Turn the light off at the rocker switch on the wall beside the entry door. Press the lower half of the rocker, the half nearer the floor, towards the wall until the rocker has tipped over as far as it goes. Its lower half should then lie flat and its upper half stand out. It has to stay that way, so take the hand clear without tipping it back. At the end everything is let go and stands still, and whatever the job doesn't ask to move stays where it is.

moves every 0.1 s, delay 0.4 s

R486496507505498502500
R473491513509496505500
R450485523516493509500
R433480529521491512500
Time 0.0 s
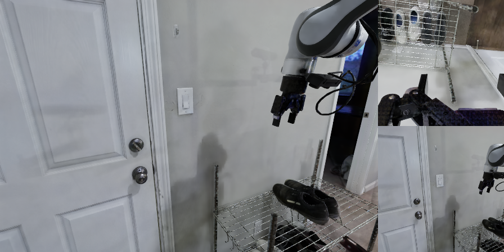C515 R582539400492599509413497450088e639433295

R423478533524491515500
R420478534524491516500
R420478536524492517500
R421478538524492517500
R420477540524493517500
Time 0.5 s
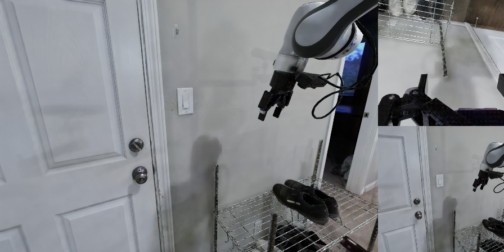C515 R568533408481595525417499445088e638433296

R418476543524493517500
R423478541521494516500
R429481540520495514500
R445486535516496511500
R457488530512497510500e463513532
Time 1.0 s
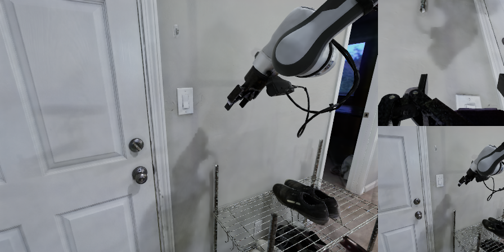C515 R538523420457575551423499437088e630433306

R473493522507499507500
R484495516504500503500
R490495509
R493494505
R495494504
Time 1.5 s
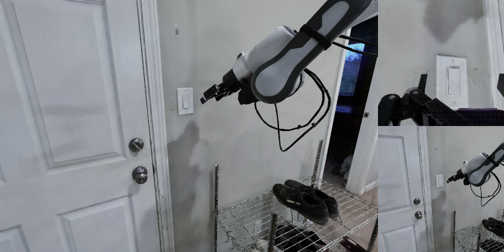C515 R517518430444554562426501433088e616436320

R497495504
R497497504
R498499503
R499501502
hold
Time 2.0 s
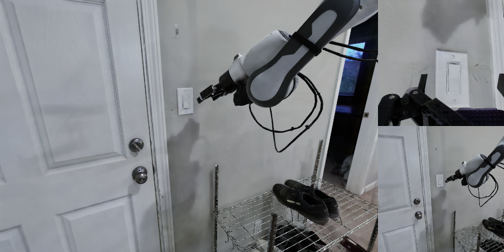C515 R515517432443552563426501433088e613437322

hold
hold
hold
hold
R494504505500499500460
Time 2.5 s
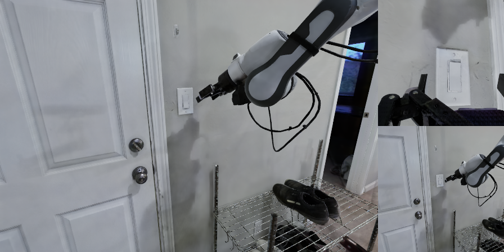C515 R514517433443552564426501433088e613437323

R488508510500499500460
R477515519500499500460
R469521526499500501460
R465523530499500501460
R463524531499499502460
R468519529499500502460
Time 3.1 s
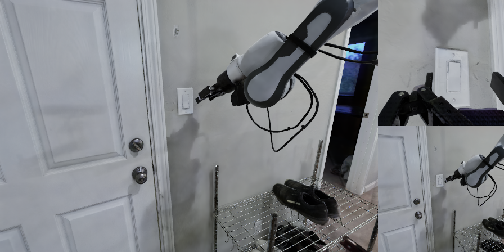C515 R512517434443552564427502432070e611438324

R473514527499500502464
R480508521499500502473
R485504516499500502483
R490503513498500501492
R492502510
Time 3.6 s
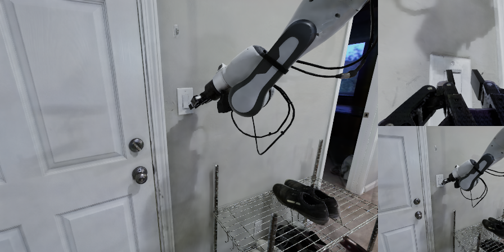C515 R502525443443552563427503432023e601445333

R494502508
R496502507
R496502506
R497503505
R497503505
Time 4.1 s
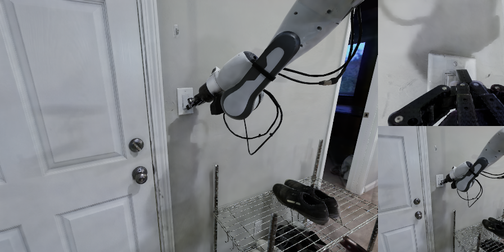C515 R497526448442551564427503431000e597449338

R497503505
R498503504
R499502503
R500503502
R500502502
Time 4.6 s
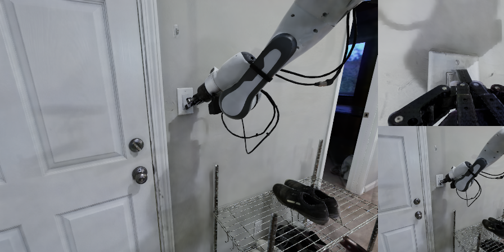C515 R496526450442551563428503431000e597450339

R500502502
R501501502
R501500502
R501500502
R501499502
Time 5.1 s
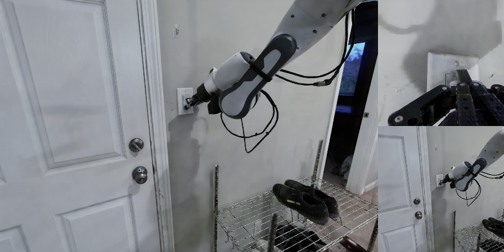C515 R495527450442552563428502431000e597450340

R501499502
R501499502
R501499502
R501499502
R500499504
R499499506
R499499506
R500499506
R500499506
R500499506
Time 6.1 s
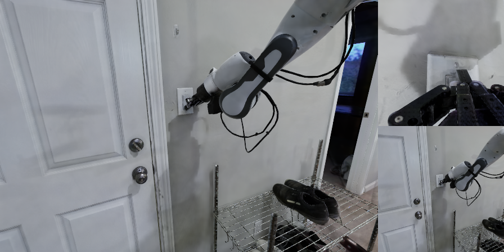C515 R495527450442552562427501431000e597450340

R500499506
R500499506
R500499506
R500499506
R500499506
R500499506
R500499506
R500499506
R500499506
R505498498
R510498491
R520494479501501500540
R530489466501501501540
R538480455500500501540
R544473447500500500540
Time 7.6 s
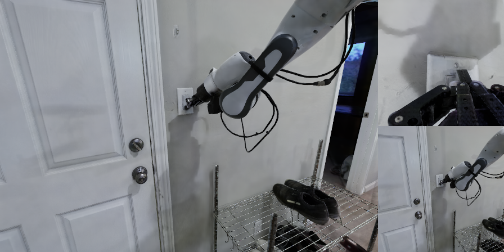C515 R495527450442552562428501431000e598450340

R545469450500500500540
R544469454500500500540
R537477461500500499540
R531484469499500499539
R523494476499500498530
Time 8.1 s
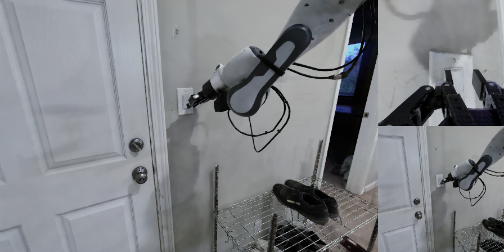C515 R502522444442551563427501432035e601445334

R517499481499499498521
R513503485499499498512
R511504487
R510503488
R510502488
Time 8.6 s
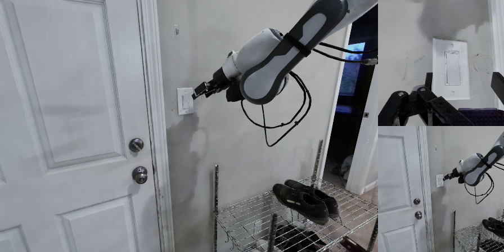C515 R510513436442551564426500432080e611438324

R509501489
R506500491
R503499494
R501499498
hold
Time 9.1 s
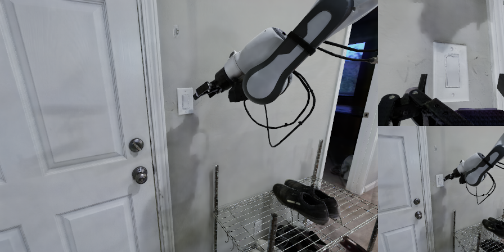C515 R511514434442552563426500432088e612438323

R499501502
R498501503
R498501502
R498501502
R498501502
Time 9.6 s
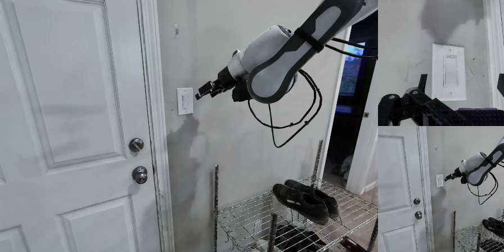C515 R513514432442552563427501432088e614437322

R498501502
R498501503
R498501503
R498500503
R498500503
R498499503
R499499502
R499499502
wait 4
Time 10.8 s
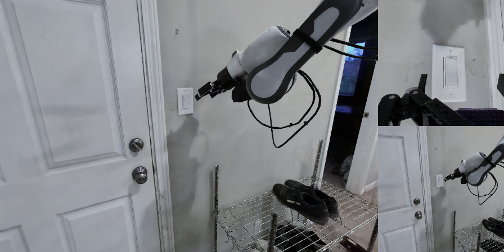C515 R513514432442552563427501431088e614437322

hold
hold
hold
hold
hold
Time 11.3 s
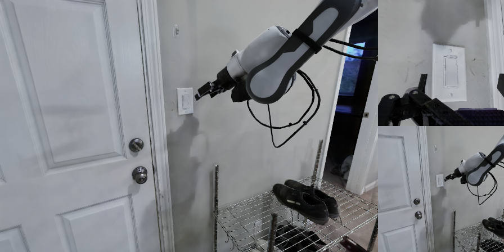C515 R513514432442552563427501432088e614437322

done
